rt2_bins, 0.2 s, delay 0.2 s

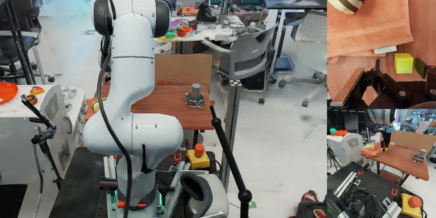R 596 124 26, -2 1 -100, 100 0 -2, 66. Camera -554 -116 845, 80 6 -60, 7 -100 0

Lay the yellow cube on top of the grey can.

0 128 128 128 128 128 128 73
